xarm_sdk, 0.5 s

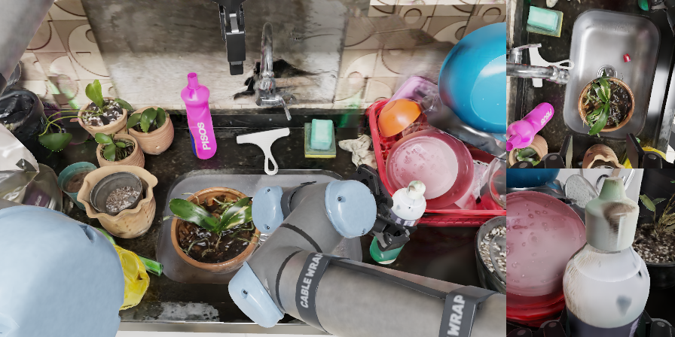R 419 -307 282, 26 -84 -47, -96 -29 0, 60. L 555 12 551, 1 0 -100, -99 -15 -1, 56. Camera -2 -45 948, 63 4 -78, 3 -100 -3
right.set_servo_cartesian([419.3, -306.6, 281.9, -179.9, -62.1, -73.0])
right.set_gripper_position(578)
left.set_servo_cartesian([555.3, 11.9, 550.8, -179.6, -0.2, -81.2])
left.set_gripper_position(544)

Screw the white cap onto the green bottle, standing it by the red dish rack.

right.set_servo_cartesian([419.5, -307.4, 281.3, -180.0, -62.1, -72.7])
right.set_gripper_position(839)
left.set_servo_cartesian([555.4, 11.9, 550.6, -179.6, -0.1, -81.2])
left.set_gripper_position(546)
